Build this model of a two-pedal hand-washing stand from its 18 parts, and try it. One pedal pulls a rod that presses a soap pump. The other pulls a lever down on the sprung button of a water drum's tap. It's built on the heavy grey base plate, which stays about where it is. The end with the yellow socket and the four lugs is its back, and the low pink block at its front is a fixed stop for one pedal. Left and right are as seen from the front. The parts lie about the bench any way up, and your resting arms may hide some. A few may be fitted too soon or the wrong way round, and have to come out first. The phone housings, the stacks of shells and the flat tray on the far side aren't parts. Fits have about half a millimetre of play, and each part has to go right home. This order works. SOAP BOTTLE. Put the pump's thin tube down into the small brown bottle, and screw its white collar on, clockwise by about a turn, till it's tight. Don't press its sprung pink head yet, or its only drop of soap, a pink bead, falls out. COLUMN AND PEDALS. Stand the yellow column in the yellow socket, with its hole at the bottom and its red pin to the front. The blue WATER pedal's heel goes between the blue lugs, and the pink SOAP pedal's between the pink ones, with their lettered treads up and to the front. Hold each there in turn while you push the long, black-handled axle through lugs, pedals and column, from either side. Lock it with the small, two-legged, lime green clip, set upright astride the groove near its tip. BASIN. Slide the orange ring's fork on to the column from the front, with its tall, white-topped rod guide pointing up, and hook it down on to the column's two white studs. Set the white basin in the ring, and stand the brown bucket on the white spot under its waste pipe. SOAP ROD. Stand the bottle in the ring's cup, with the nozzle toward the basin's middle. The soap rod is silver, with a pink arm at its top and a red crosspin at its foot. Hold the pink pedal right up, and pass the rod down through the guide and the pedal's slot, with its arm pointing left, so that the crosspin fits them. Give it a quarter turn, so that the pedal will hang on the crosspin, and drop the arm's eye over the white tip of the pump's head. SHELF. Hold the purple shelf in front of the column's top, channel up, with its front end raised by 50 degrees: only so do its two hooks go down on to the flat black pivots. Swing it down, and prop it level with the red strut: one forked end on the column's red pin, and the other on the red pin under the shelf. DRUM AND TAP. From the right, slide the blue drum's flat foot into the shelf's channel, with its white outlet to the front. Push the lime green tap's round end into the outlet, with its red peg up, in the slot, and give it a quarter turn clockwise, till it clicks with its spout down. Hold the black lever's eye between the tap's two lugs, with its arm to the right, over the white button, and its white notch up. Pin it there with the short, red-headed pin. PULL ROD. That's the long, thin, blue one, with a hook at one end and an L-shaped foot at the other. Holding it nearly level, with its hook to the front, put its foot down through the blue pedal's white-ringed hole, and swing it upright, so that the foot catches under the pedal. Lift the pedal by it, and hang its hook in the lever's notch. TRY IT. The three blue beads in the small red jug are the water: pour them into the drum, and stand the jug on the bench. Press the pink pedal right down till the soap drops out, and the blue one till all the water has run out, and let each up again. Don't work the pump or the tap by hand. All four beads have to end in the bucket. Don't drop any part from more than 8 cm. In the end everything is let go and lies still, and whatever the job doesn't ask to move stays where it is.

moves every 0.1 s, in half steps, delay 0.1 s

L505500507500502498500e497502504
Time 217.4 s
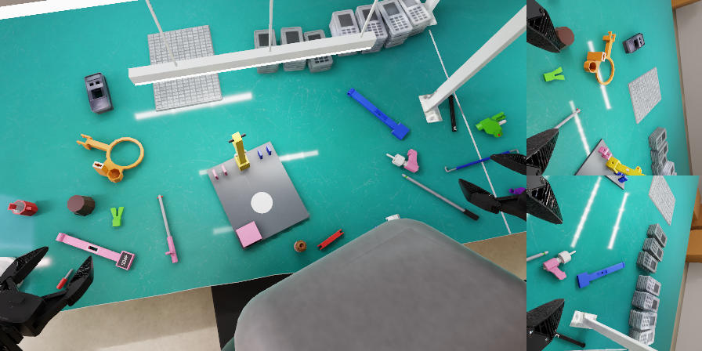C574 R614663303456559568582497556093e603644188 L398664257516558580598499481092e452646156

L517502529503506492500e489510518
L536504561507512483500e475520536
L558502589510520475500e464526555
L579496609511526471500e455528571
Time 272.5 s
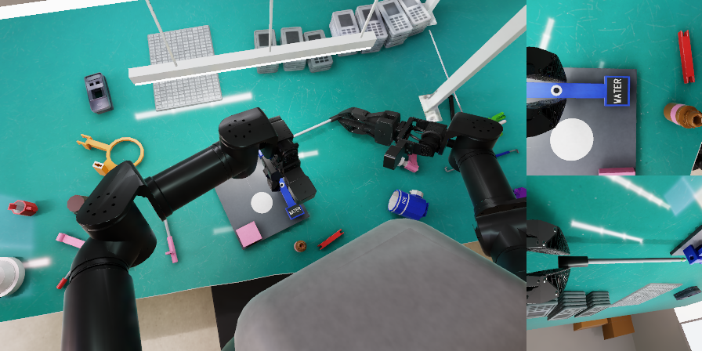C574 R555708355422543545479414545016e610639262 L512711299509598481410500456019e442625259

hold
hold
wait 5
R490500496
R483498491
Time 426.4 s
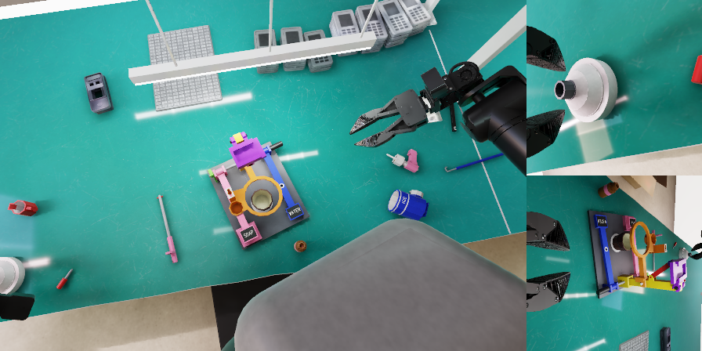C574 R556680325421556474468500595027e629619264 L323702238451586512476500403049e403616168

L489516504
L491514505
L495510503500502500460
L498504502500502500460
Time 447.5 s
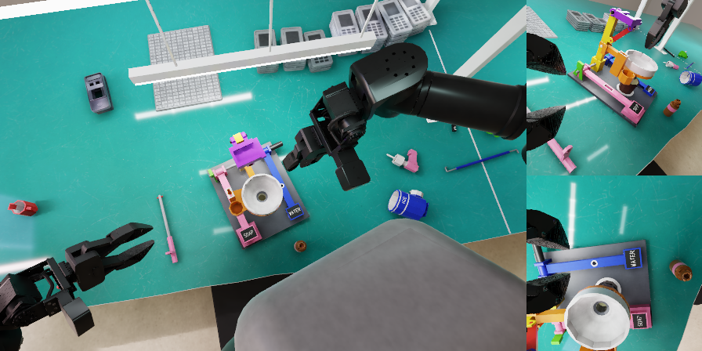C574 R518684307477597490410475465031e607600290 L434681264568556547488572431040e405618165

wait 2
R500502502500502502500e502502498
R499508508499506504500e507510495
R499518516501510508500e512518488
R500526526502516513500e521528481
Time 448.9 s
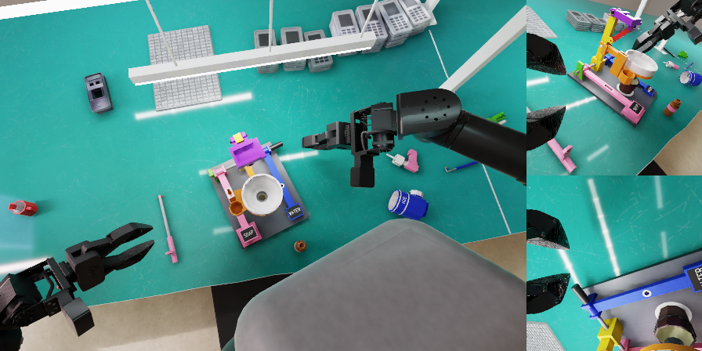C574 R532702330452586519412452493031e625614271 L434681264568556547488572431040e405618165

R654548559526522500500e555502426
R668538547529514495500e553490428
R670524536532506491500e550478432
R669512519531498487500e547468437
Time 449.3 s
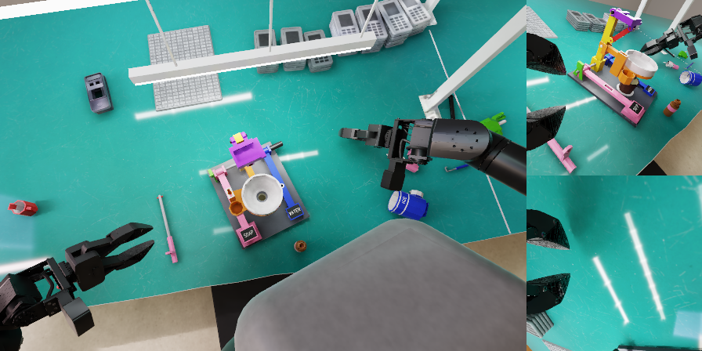C574 R563710343455578543412453492031e636614257 L434681264568556547488572431040e405618165

R659500507529488483500e542458446
R643488496528478478500e536452457
R618480484524470478500e530446467
R594478474520462479500e524444478
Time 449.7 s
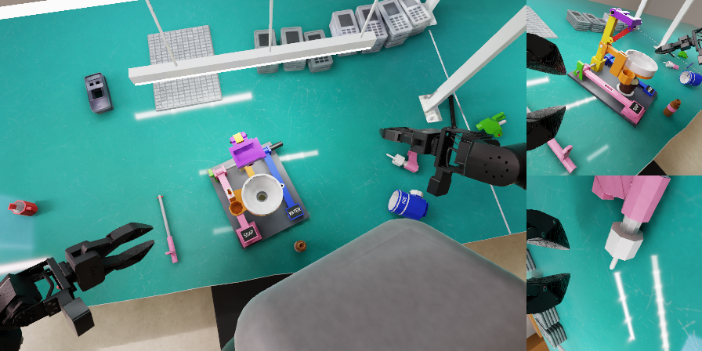C574 R592707344457572555410468471031e644605247 L434681264568556547488572431040e405618165

R571480464514456478500e517446487
R552484456508454477500e511448496
R533486451505452481500e507452505
R519492447501452484500e502458511
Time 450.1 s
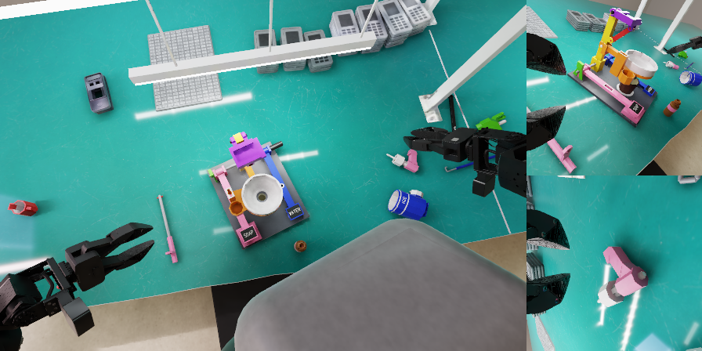C574 R604703337450573546421485440031e647595245 L434681264568556547488572431040e405618165

R514502444495454483500e500468512
R507500448494458485500e497472516
R506500456496464489500e495474519
R501506458493470493500e495482517
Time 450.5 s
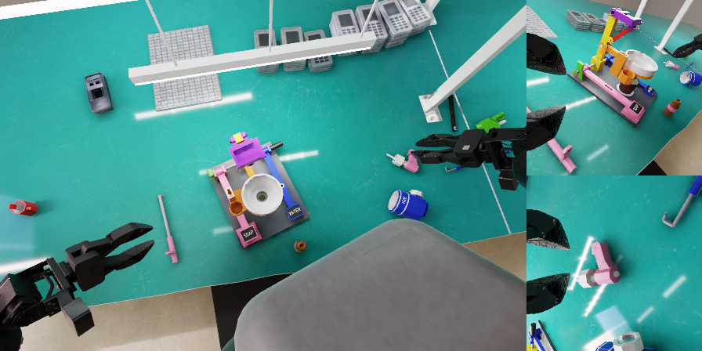C574 R606702326446580528444491418031e647588247 L434681264568556547488572431040e405618165

R504508466493478493500e496490513
R503502484497488495500e497494508
R501500496e499498504
hold
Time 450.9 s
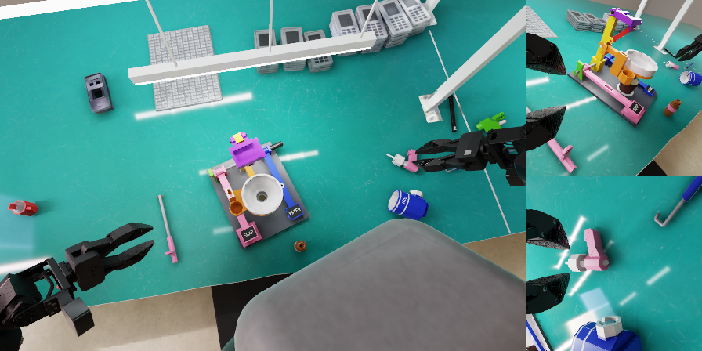C574 R606703320446583517455489411031e646585250 L434681264568556547488572431040e405618165

hold
hold
hold
R493510503500500500522
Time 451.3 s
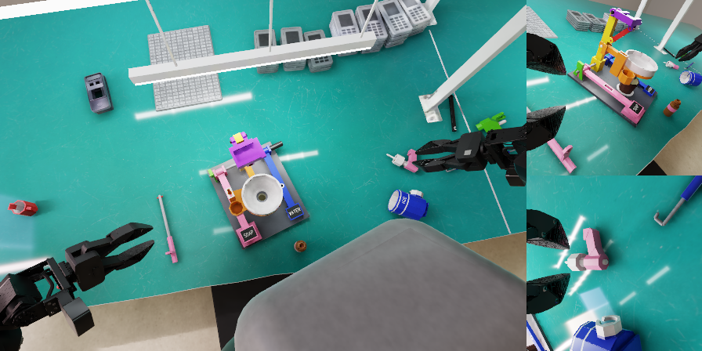C574 R606703320446583517455489411031e646587249 L434681264568556547488572431040e405618165

R487518504500500500522
R481512507501502504517
R475508516503502505506
R480514511
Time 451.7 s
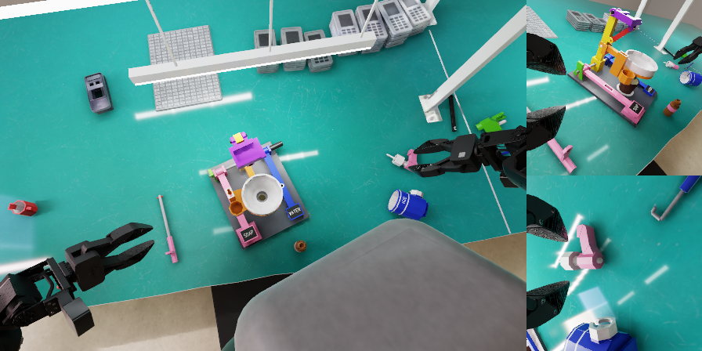C574 R604706320447583517455489411052e647597242 L434681264568556547488572431040e405618165

R481516503
R483514505
R485518507
R485522506
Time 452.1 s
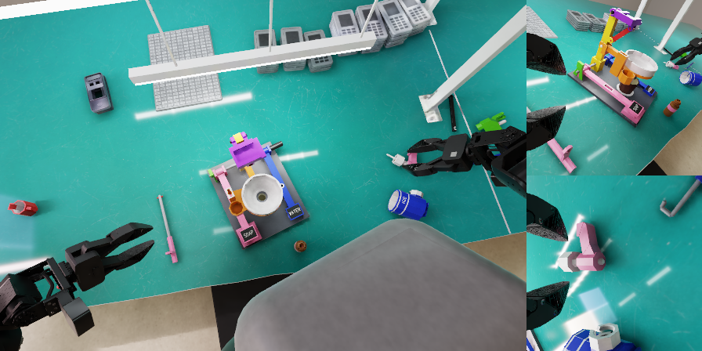C574 R601709321447583517455489411053e646604241 L434681264568556547488572431040e405618165

R487520506
R487516506
R489516504
R493508503500500500460
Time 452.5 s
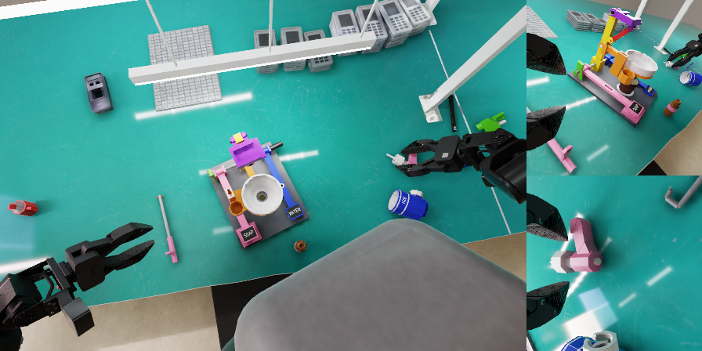C574 R599713322447583517455489411053e644610241 L434681264568556547488572431040e405618165

R498504500500502500460
R500500500500500500460
R498500498500500500473
R500500500500500500473
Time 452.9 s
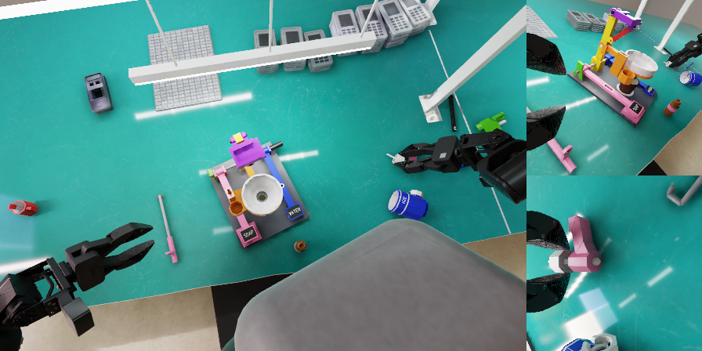C574 R598714322447583517455490411029e644610241 L434681264568556547488572431040e405618165

R498500500500500500473
R500488500
R500476500
R500472502
R500472500
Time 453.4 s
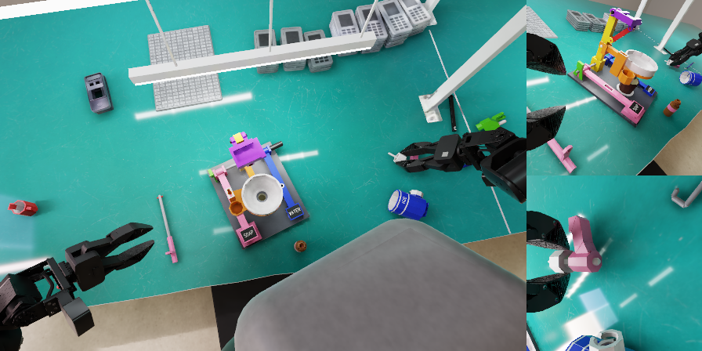C574 R598711323447583518455490411029e645607241 L434681264568556547488572431040e405618165

R500472498
R500472498
R498484500
R500496500
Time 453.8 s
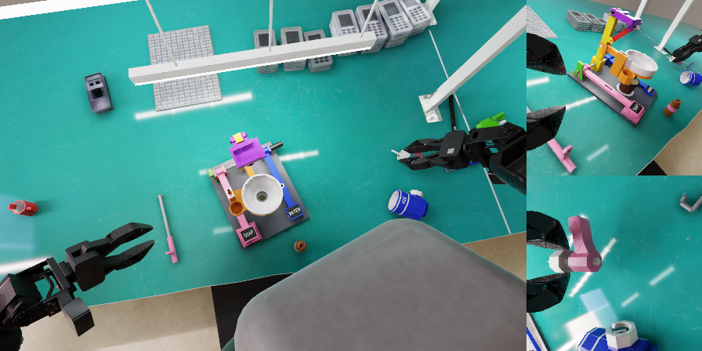C574 R598705323447583518455490411029e647601242 L434681264568556547488572431040e405618165

R498500498
hold
hold
hold
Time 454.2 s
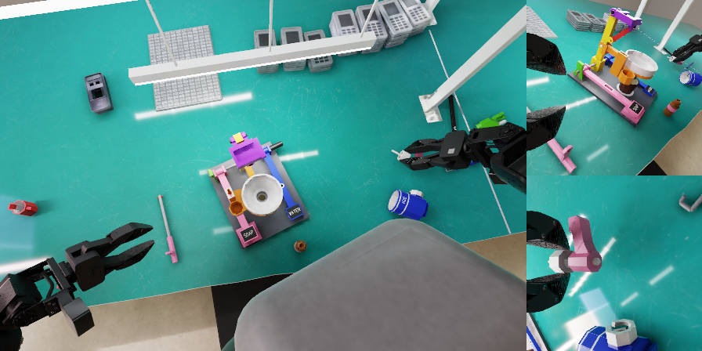C574 R598705322447583517455490411029e647601242 L434681264568556547488572431040e405618165

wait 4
L506502501498500498500e500500502
L522506504498496489500e502506500
L541514507497492481500e508512499
L564522507495488473500e513518498
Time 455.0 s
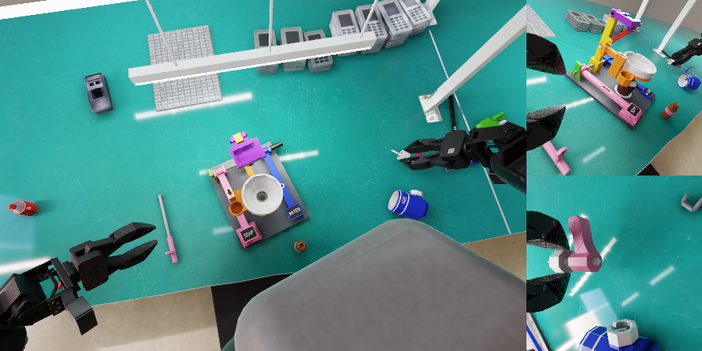C574 R598705322447583517455490411029e647601242 L436681265570553548493572430040e406619165

L582526508492486466500e516524499
L596532506488484461500e520528499
L608536507487480459500e523532498
L618540500483480457500e527532497
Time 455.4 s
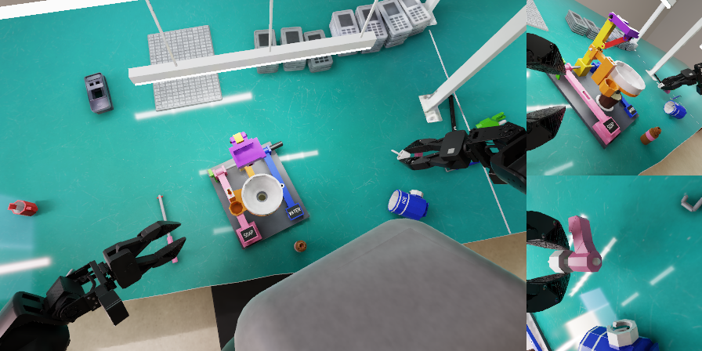C574 R598705322447583517455490411029e647601242 L452687267575539554519566427040e409623164

L625540493479480456500e529534499
L630544488477478457500e529534499
L633544480475478459500e531532497
L633544470472482463500e531530499
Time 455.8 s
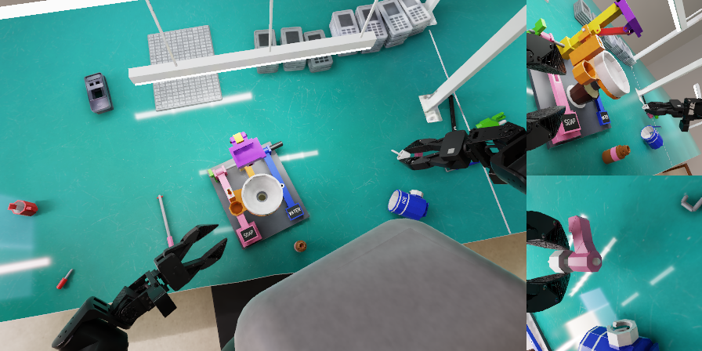C574 R598705322447583517455490411029e647601242 L476696266574525563549544425040e415630164

L630540462471486469500e531528499
L625534457472488473500e529524499
L616528453473488477500e526522500
L602524453477492482500e522518502
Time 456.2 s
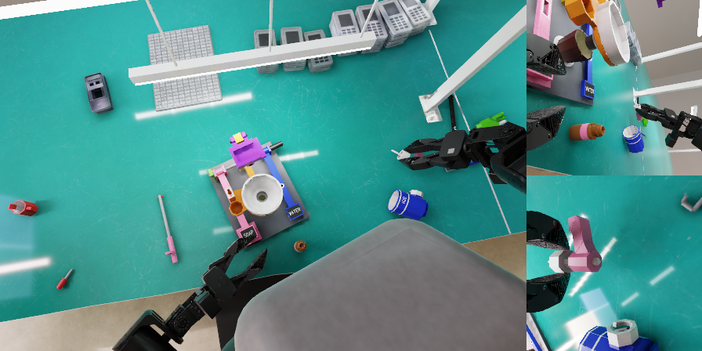C574 R598705322447583517455490411029e647601242 L500705259570523567565517426040e421635163

L585516456480496484500e518516501
L562510468486498489500e514512502
L538504480493498495500e508508501
L515500494e504504503
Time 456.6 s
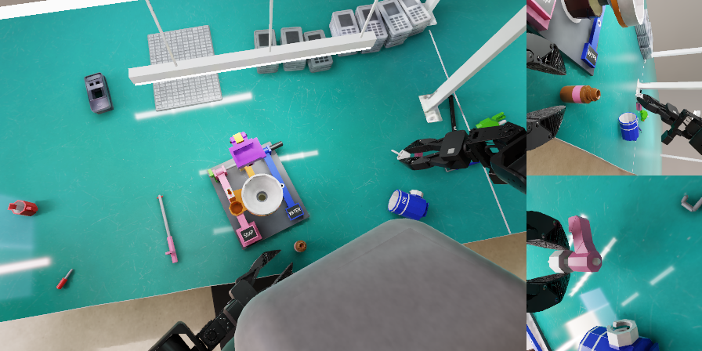C574 R598705322447583517455490411029e647601242 L514708252570525567568502427040e424637163

L504500499
hold
hold
hold
L508504510498500498514
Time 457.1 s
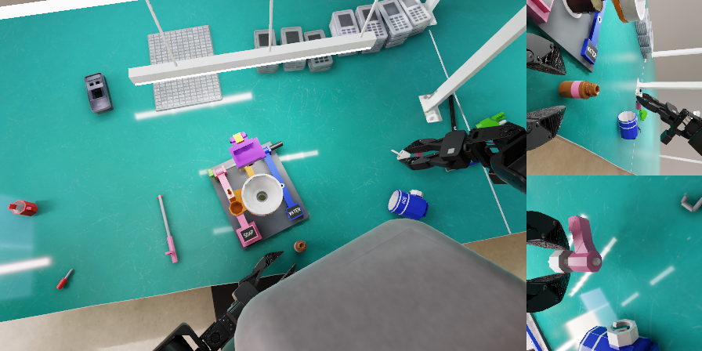C574 R598705322447583517455490411029e647601242 L516708251570525567569501428040e424638163

L517506517499500496514
L521506522499500496511
L521506520
L517506517
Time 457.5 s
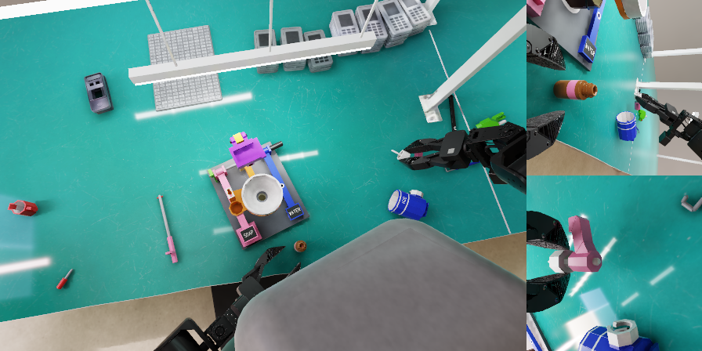C574 R598705322447583517455490411029e647601242 L519709254570524567569499428053e427641165

L519506518
L519508518
L519504520
L517504517
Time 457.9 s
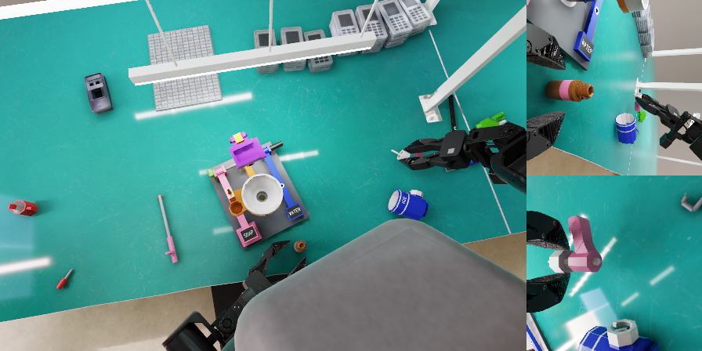C574 R598705322447583517455490411029e647601242 L523711258570524567569499428054e430644166

L516504513
L514506511
L509504506500500498460
L504500503500500498460
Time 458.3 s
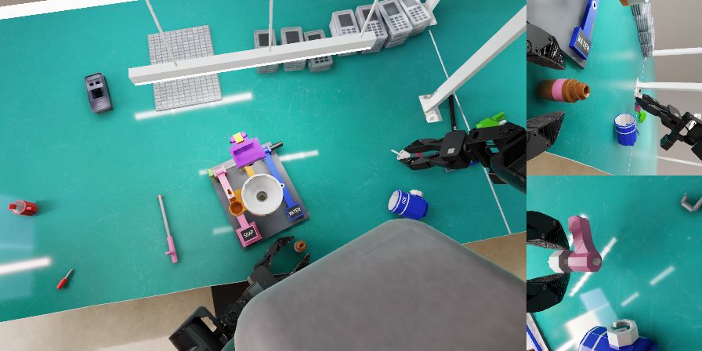C574 R598705322447583517455490411029e647601242 L526711260570524567569499428049e433646168

L500500500500502500460
L500500500500502500471
L500500502500500500471
L500500500500500500471
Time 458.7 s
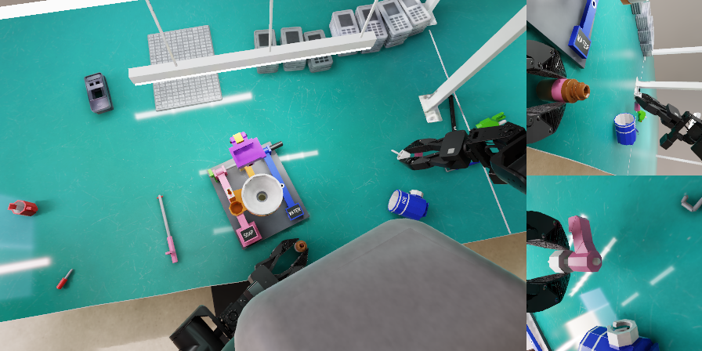C574 R598705322447583517455490411029e647601242 L526712260571523566569499427029e433646168

L500488500
L500476500
L500468500
L498468500
L498468500
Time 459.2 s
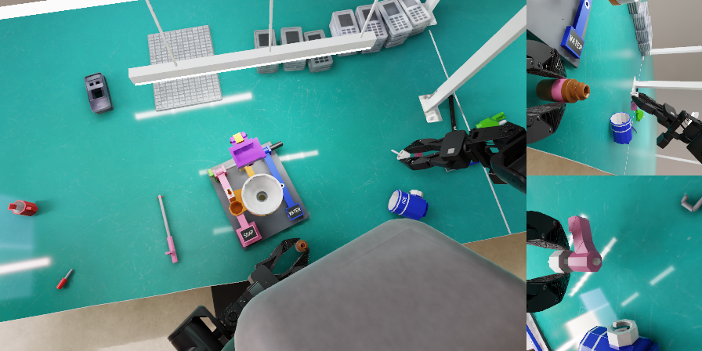C574 R598705322447583517455490411029e647601242 L526707260571524566568499427029e431644167

L500470500
L500482502
L498492502
hold
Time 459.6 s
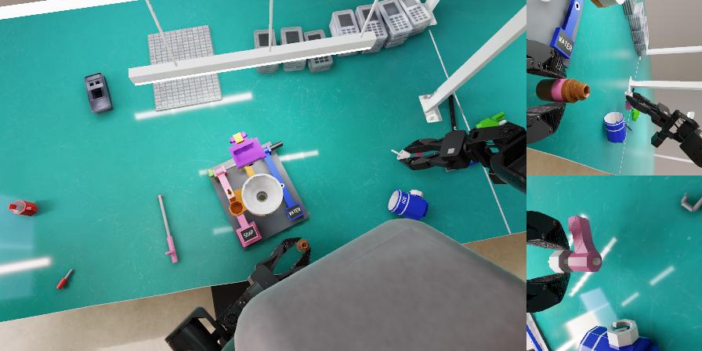C574 R598705322447583517455490411029e647601242 L526703260571523566568499427029e429643166

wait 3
L503500507e501504504
L512502524498498498490e506514521
L526502549499496494490e511528544
L541502570501496494490e517540568
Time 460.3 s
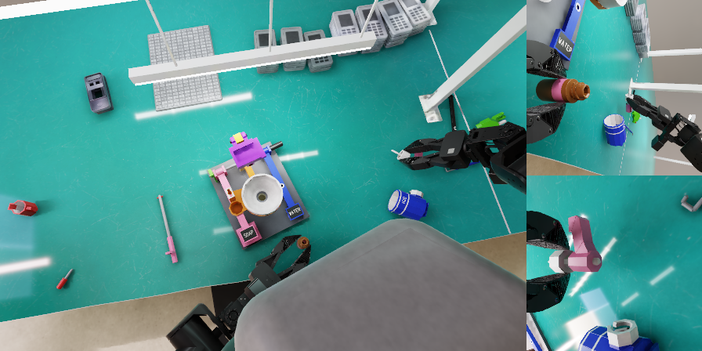C574 R598705322447583517455490411029e647601242 L527703264570523567570497428029e429644169

L553502580501498496490e518542586
L562500586501502496490e519540601
L567500585500506500490e519534611
L563500580501506504490e517524613
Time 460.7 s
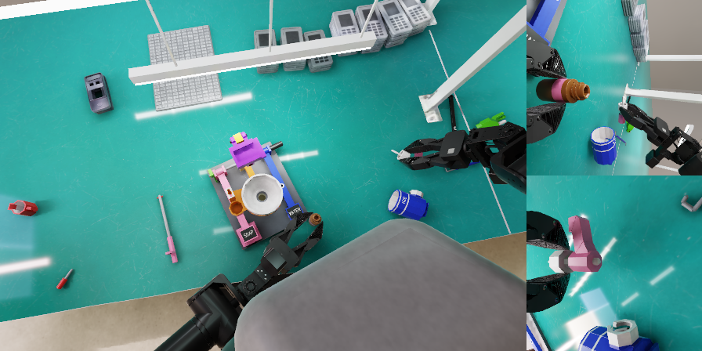C574 R598705322447583517455490411029e647601242 L537705280570522568571494430029e433652186

L558498573503508507490e516514608
L549500559503508507490e514504594
L533500544505506507490e509500575
L522502526503506507490e506498546
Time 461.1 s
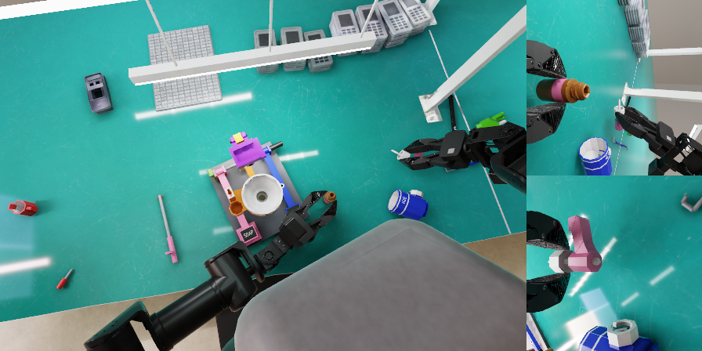C574 R598705322447583517455490411029e647601242 L547705293571525566568497427029e436654204

L510502510e503498519
L504498503
hold
hold
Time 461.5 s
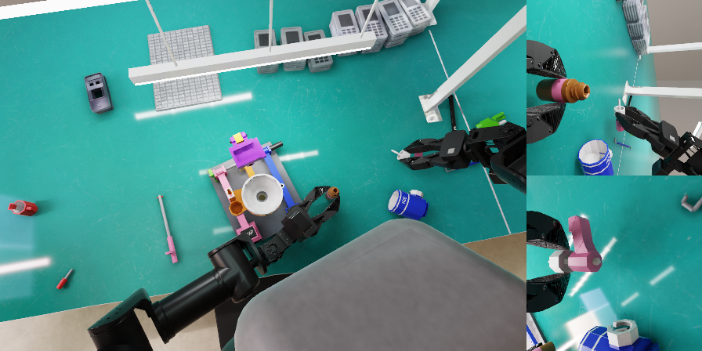C574 R598705322447583517455490411029e647601242 L548706295572526565567499426029e436654209

hold
L502504500
L502508500
L502510500
L502508498
L502508498
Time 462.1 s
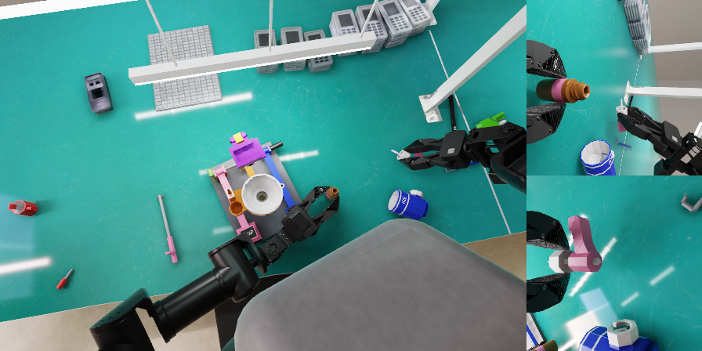C574 R598705322447583517455490411029e647601242 L548707296572526564567499426029e437654210

L502508498
L503508496
L503508496
L503508496
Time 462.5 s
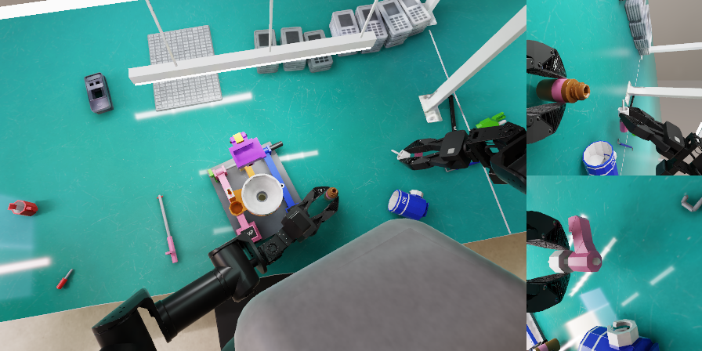C574 R598705322447583517455490411029e647601242 L548708296572526564567499426029e437655210

L502508498
L502508498
L503508496
L503508496
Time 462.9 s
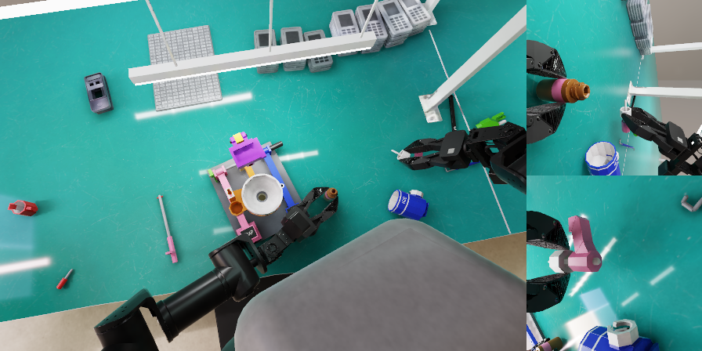C574 R598705322447583517455490411029e647601242 L548710296572526564567499426029e438655210

L503508496
L502508498
L503504496
L503502496
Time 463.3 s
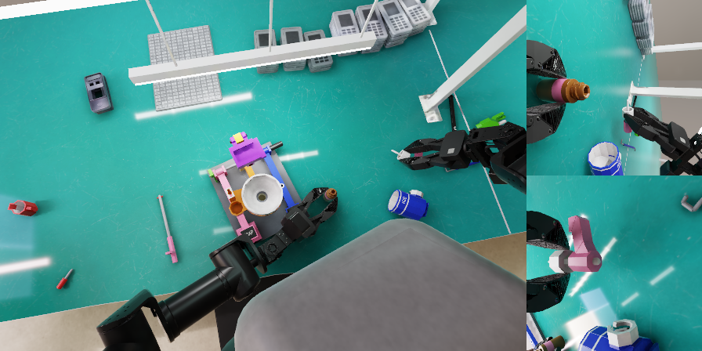C574 R598705322447583517455490411029e647601242 L548712296572526564567499426029e439655210

hold
hold
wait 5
R500500502500502502490e500502500
R497498508499506504490e500504500
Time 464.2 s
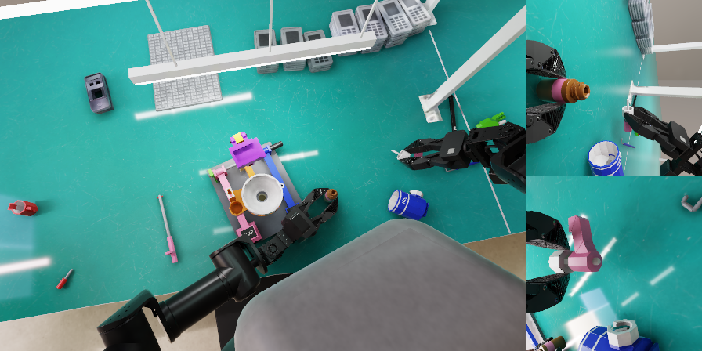C574 R598705322447583517455490411029e647601242 L549712295572526564567499426029e439655210

R495496517501512504490e498504500
R492494525503518507490e498504500
R487492530502522511490e498506500
R484490534500526512490e498508500
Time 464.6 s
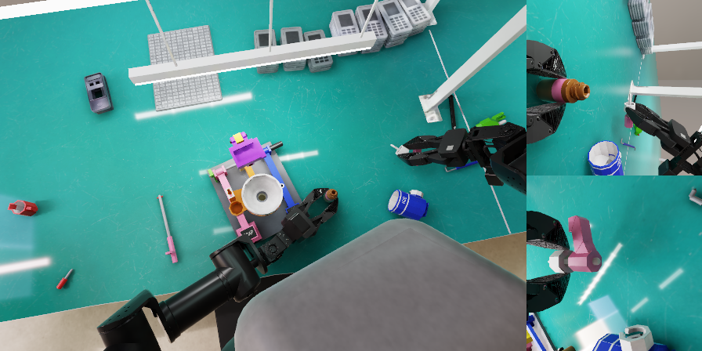C574 R597704326445580524447489416029e647601242 L549712295572526564567499426029e439655210

R488492536500530512490e498510500
R489492539500534512490e498510500
R492494537496538513490e498510500
R490494535494540513490e496510501
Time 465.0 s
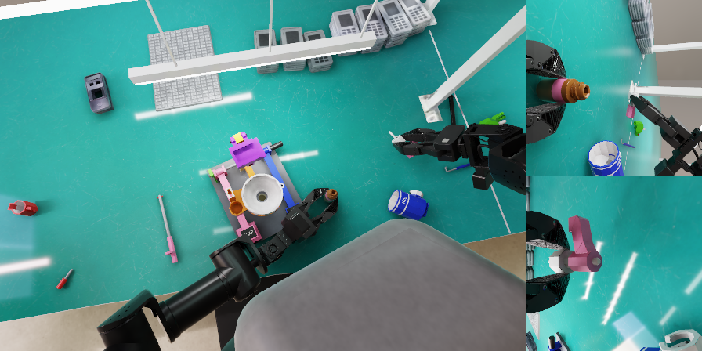C574 R594702334446575537430483431029e646603242 L549712295572526564567499426029e439655210

R490496533492542513490e496512501
R490500525487542514490e495512503
R489504516485540516490e495512503
R488508508482540513490e495514503
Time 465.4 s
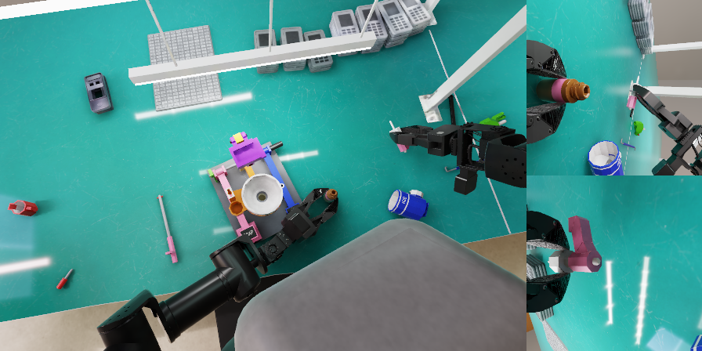C574 R593702340452574548414471458029e645605242 L549712295572526564567499426029e439655210

R487514496476540512490e493514503
R478512488473538514490e493514505
R471510479471532513490e493514505
R465510468467528513490e493514507
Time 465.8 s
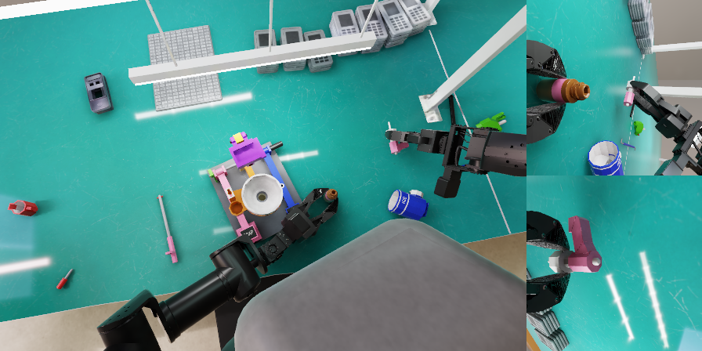C574 R591705339459578547409459490029e644608243 L549712295572526564567499426029e439655210

R460506461465526514490e493514507
R455500454465522514490e493514507
R450496449465516512490e493512507
R445490444463510512490e492512509
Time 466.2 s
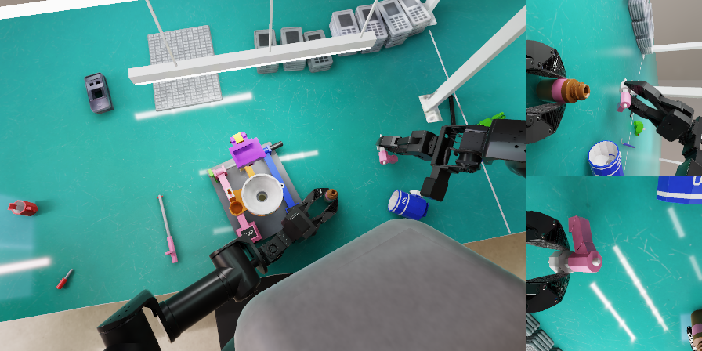C574 R583706330459585533414452519029e643610244 L549712295572526564567499426029e439655210

R441482441465508514490e492512509
R444474446467506513490e493512507
R445470442467500513490e492512509
R444464446471496513490e492510511
